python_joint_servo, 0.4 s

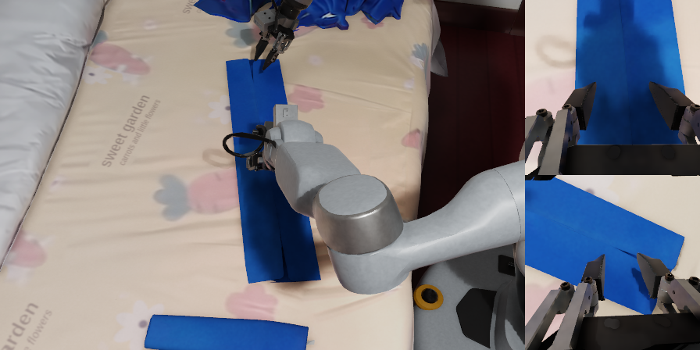R joints 8 50 -57 41 39 -18 -50, 694 -320 67, 35 35 -87, 79 -61 7, 38. L joints -14 -61 80 -82 -66 25 4, 562 -15 38, 32 -48 -82, -90 -42 -11, 62. Camera 275 777 1005, 23 -60 -76, -93 -36 0
right.servo_j([0.141, 0.878, -0.990, 0.713, 0.675, -0.321, -0.867])
right.gripper.move(0.038)
left.servo_j([-0.237, -1.066, 1.390, -1.426, -1.154, 0.428, 0.074])
left.gripper.move(0.062)

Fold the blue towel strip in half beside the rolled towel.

right.servo_j([0.082, 0.855, -0.903, 0.688, 0.784, -0.407, -0.742])
right.gripper.move(0.039)
left.servo_j([-0.268, -1.092, 1.420, -1.383, -1.213, 0.406, 0.130])
left.gripper.move(0.063)
